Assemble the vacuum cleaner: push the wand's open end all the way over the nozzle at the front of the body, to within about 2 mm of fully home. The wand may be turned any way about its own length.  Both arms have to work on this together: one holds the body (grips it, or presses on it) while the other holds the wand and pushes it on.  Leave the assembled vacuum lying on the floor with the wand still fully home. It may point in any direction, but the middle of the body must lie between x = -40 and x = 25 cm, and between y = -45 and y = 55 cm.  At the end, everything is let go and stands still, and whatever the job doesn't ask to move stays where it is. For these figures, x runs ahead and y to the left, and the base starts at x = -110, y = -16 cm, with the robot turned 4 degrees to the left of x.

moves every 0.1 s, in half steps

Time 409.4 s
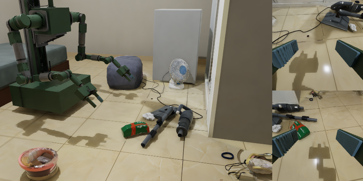C520 R438656623570566473463502407086e308625665 L491673812570567473466498406086e364627865 E500543

B505499501
L500504500 B510499500
L500504500 B515499499
B518499499
B519498499
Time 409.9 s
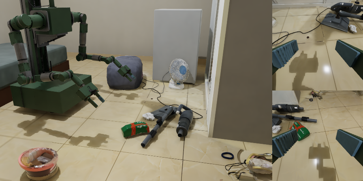C520 R440656622570566473463502407086e310625664 L494673811570567473466498406086e366627864 E500543

B519498499
B519498498
B519498499
B519498499
B519498498
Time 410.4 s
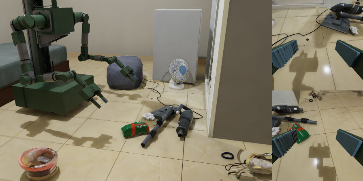C520 R446656619570566473463502407086e316625662 L500673808570567473466498406086e373627862 E500543

B519498498
B519498498
B519497498
B519497498
B519497498
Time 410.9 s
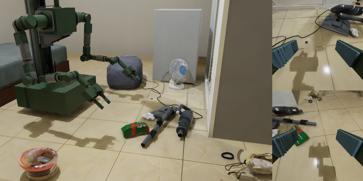C520 R451656616570566473462502407086e321625659 L506673805569567473465498406086e379627859 E500543

B519498499
B519498499
B519498498
B519498498
B519498498
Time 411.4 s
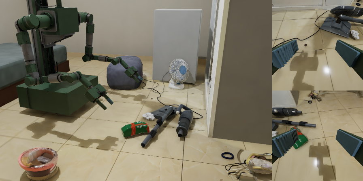C520 R456656613570566472462502408086e327625657 L512673802569567473465498406086e385627856 E500543

B519498498
B519498498
B519498499
B519497499
B519497498
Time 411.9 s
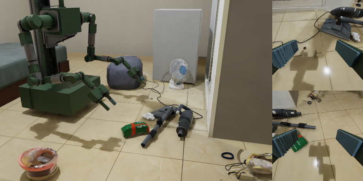C520 R462656610570566472462502408086e332625654 L517673799569567472465498407086e391627854 E500543

B519497498
B519498498
B519498498
B519498499
B519498499
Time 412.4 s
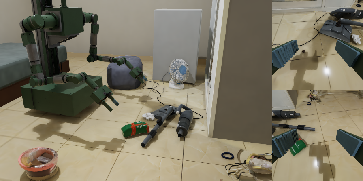C520 R466656607570566472461502408086e337625652 L523673795569567472464498407086e397627851 E500543

B519498498
B519498498
B519498498
B519498498
B519497498
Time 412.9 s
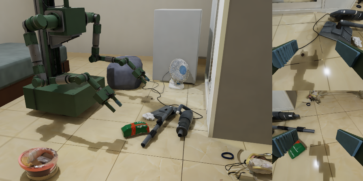C520 R471656604570566472461502408086e342625649 L529673792569567472464498407086e402627848 E500543

B519497498
B519497498
B519498499
B519498499
B519498498
